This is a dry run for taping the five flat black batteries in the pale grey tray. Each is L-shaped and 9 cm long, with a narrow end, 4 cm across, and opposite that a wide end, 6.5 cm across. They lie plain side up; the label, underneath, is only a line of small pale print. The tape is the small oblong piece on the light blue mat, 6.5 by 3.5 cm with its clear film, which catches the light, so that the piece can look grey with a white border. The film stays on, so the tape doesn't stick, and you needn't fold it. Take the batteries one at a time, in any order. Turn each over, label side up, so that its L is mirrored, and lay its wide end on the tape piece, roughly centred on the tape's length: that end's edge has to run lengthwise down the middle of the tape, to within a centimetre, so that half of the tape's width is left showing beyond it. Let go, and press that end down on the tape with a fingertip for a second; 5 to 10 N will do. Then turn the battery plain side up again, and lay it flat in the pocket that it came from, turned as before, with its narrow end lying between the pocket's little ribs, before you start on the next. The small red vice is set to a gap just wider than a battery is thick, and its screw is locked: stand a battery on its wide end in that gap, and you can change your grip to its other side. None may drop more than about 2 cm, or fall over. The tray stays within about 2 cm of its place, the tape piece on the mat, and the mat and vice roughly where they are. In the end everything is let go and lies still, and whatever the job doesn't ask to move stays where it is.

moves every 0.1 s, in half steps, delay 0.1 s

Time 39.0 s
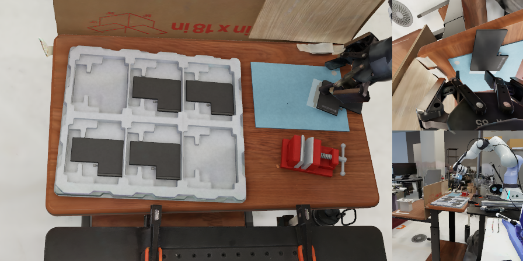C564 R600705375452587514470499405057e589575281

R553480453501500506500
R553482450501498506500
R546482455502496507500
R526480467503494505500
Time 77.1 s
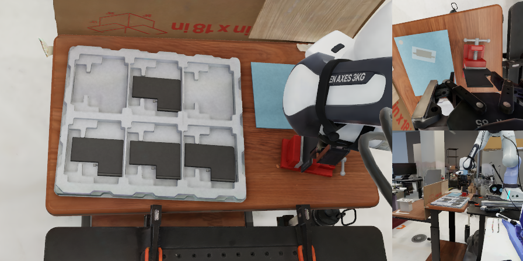C564 R587693337510599497490498401079e566545259

R500488484497506443500
R502488481494506444500
R508488483495506442500
R512488492495506442500
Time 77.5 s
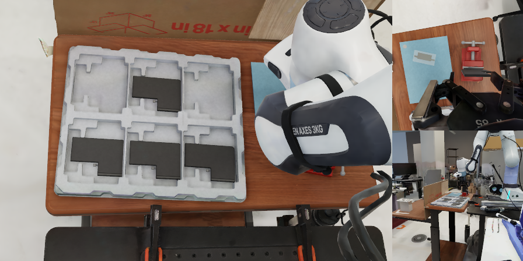C564 R585692336533594495490499401079e560545261

R515492497496506441500
R516496503495504439500
R516500505496504438500
R517502508498504439500
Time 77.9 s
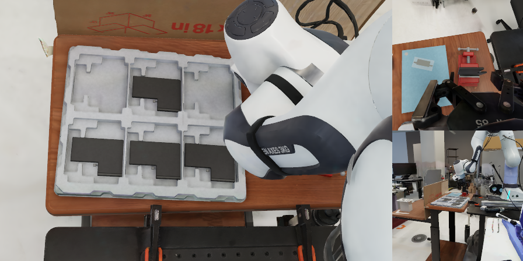C564 R584691334556582491489497401079e553546264

R518502509498502439500
R520500511499502438500
R520500513500502446500
R519498515502500453500
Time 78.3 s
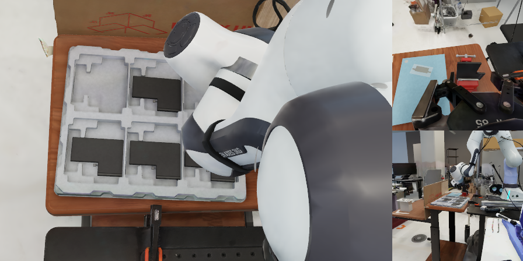C564 R584691333576564488488496401079e545552271

R520498516503500467500
R522494515505500478500
R520490513506500487500
R520486511508500491500
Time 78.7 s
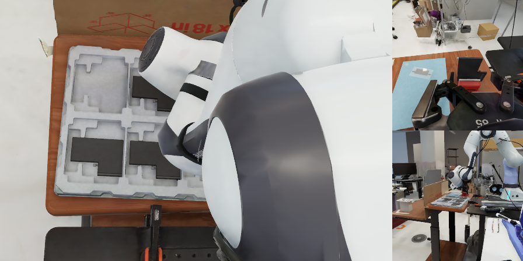C564 R584693334584553487487496401079e540558276

R517486508508500491500
R515486507508500491500
R510490503505500494500
R506494502
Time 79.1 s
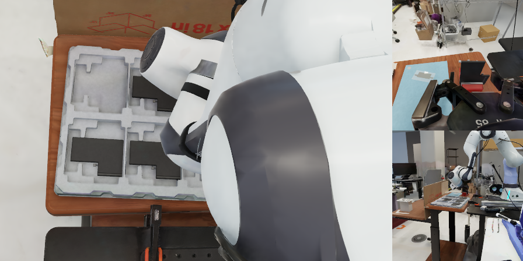C564 R586691335585551488487498401079e540558276

hold
hold
hold
hold
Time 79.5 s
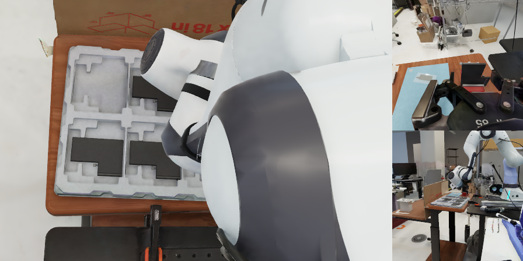C564 R586691336586550489487500401079e540558276

R498502499500500500460
R497502500500500500460
R497502500500500500460
R497502500500500500460
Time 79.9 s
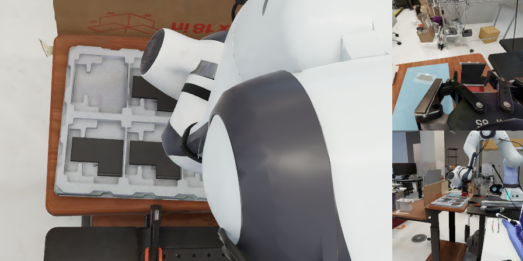C564 R586691335586550489487500401057e540558276

R500502500500500500460
R500500500500500500460
R500500500500502500460
R500500500500502500460
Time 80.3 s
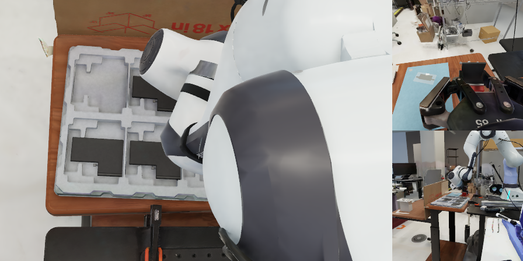C564 R586691335586550489487500401044e540558276

R500496500500500500460
R500492500
R500476500
R500462500
R500444500
R500432500
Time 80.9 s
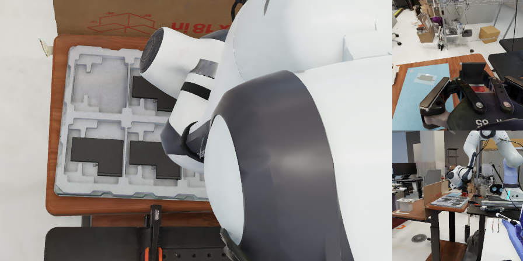C564 R586689336586549489487501401044e541557275

R501436498499500507490
R502446494497500513490
R508464493499502530490
R511478493502504545490
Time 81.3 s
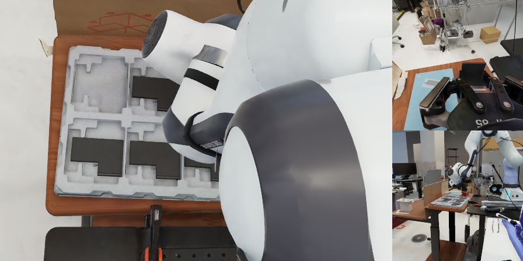C564 R587682339586550490487503401044e542554272

R516492503506504559490
R520494511508504563490
R526492518510502564490
R527494527511502566490
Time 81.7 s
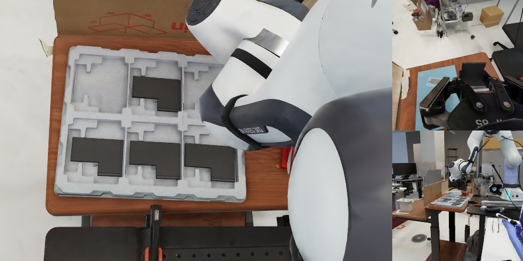C564 R592682342569571490482503402044e551548267

R528494533511502566490
R530496537513500564490
R530496542514500562490
R530496552517500562490
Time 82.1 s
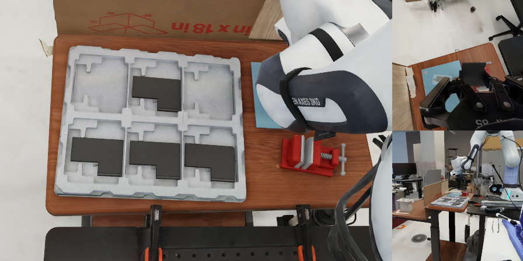C564 R597682346547588491478502402044e559546263

R528502558518500561490
R530508565519498559490
R533524568521498557490
R536540573521498557490
